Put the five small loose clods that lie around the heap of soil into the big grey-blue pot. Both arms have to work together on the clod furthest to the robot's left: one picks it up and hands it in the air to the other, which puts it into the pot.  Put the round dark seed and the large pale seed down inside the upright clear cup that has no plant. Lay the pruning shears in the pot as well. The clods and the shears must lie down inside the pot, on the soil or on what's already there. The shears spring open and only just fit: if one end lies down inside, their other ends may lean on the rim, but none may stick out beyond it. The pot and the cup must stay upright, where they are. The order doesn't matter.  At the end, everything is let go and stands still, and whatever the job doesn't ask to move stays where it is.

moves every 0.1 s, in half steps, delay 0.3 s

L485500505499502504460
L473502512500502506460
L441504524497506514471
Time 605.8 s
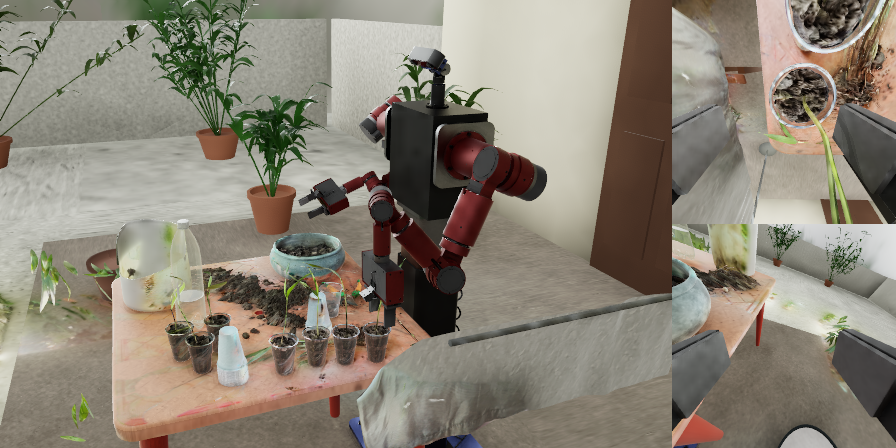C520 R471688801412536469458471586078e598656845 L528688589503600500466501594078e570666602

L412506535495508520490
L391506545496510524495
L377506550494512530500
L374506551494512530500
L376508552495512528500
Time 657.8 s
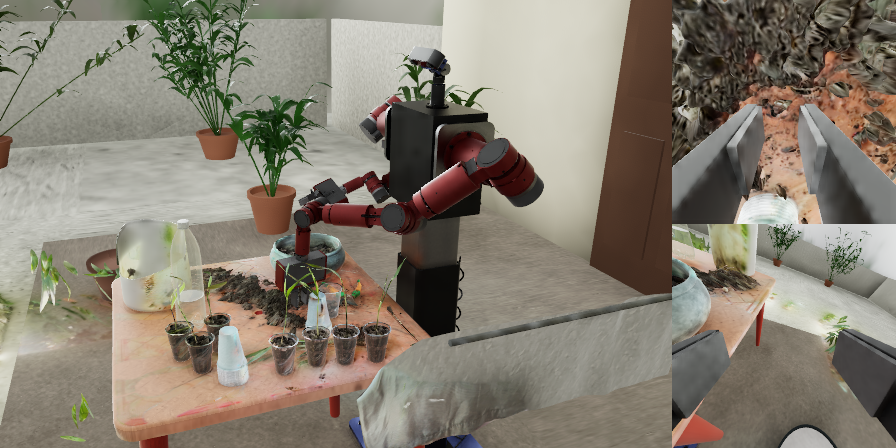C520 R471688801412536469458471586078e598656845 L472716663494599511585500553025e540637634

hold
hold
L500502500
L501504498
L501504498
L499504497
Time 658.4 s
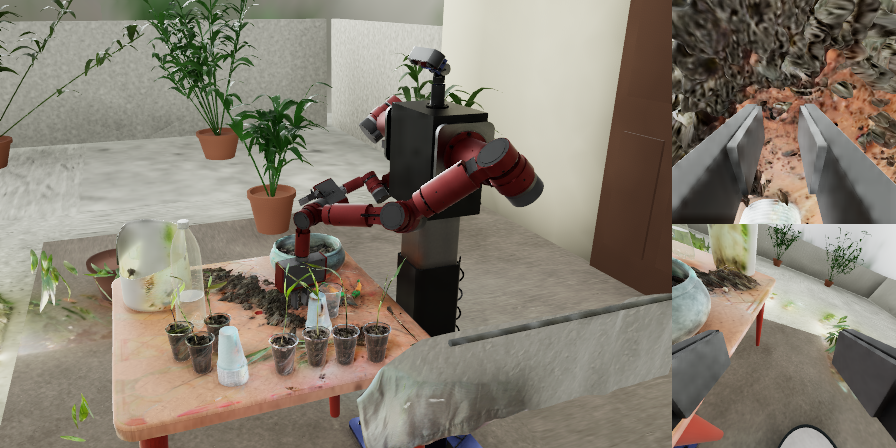C520 R471688801412536469458471586078e598656845 L472717663494599511585500552025e540637635

L501504498
L500504500
L500506500e496488501
L500504500
L499504496
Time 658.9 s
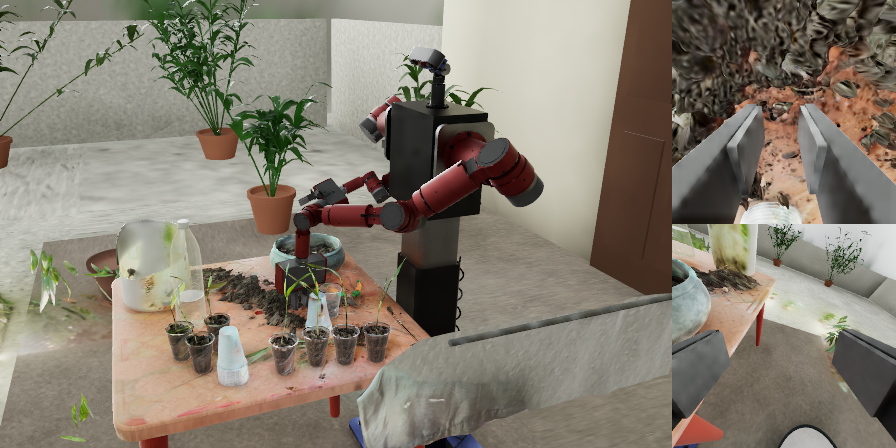C520 R471688801412536469458471586078e598656845 L472718663494599511586500552025e540637635

L501504498
L500504500
L500506500e495488507
Le495488507
L499502496e497490508
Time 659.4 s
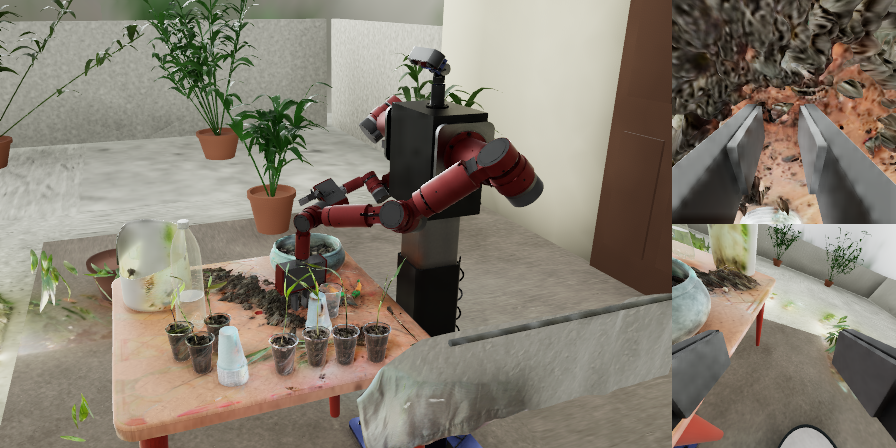C520 R471688801412536469458471586078e598656845 L472719663494599511586500552025e540636634

L499504497e497490509
L498504499e497490509
hold
hold
hold
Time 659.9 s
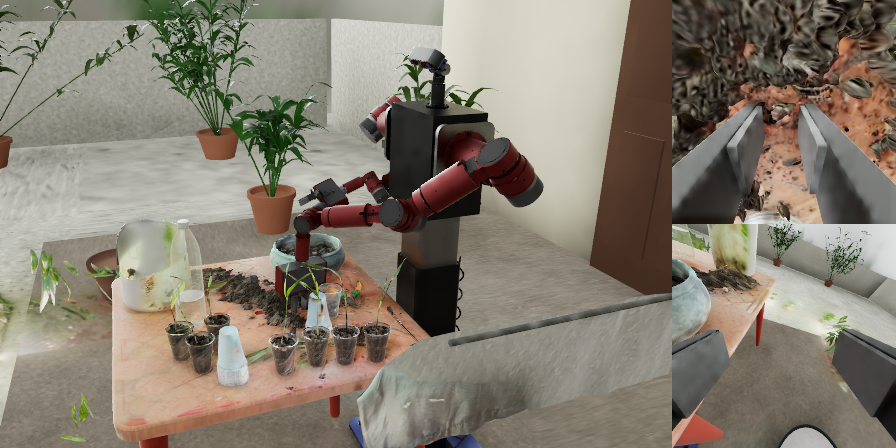C520 R471688801412536469458471586078e598656845 L472720663494599511585500552025e539635635

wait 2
L500500500500500500495
L500500500500500500495
L500500500500500500495
L500500500500500500495
L500500500500500500495
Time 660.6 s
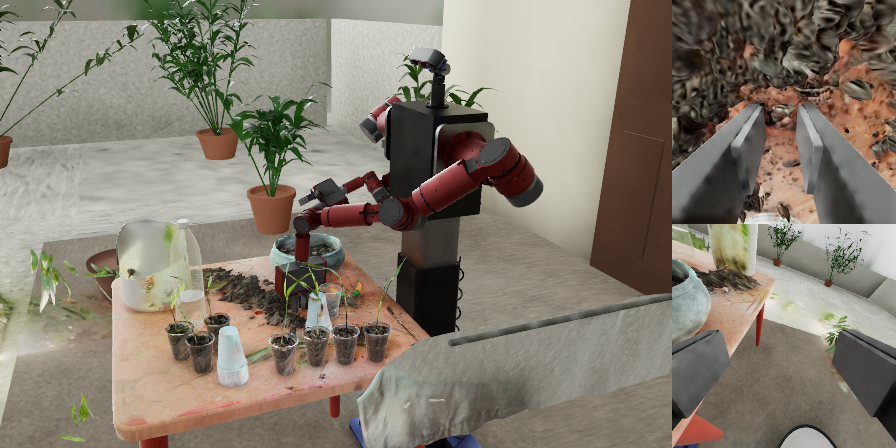C520 R471688801412536469458471586078e598656845 L472720663494599511585500552022e539634635

L500500500500500500495
L500500500500500500495
L500500500500500500495
L500500500500500500495
L500500500500500500495
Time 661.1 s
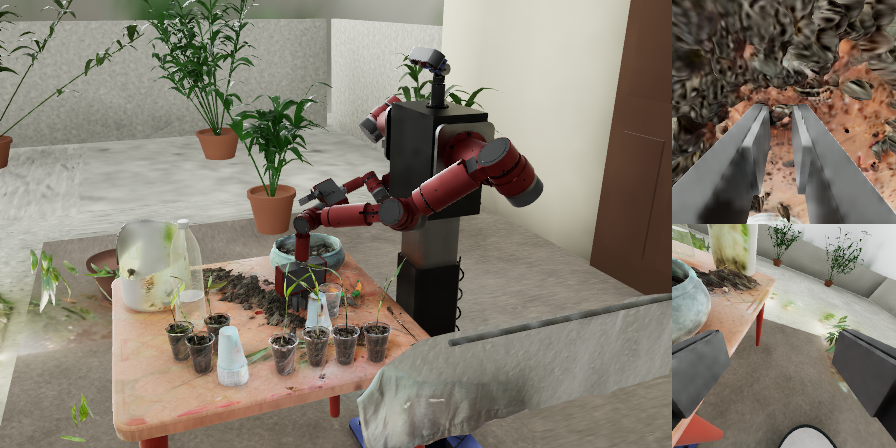C520 R471688801412536469458471586078e598656845 L472720663494599511585500552015e539634635

L500500500500500500495
L500500500500500500495
L502502501500500500495
L502502501500500500495
L501502498500500500495e498494506
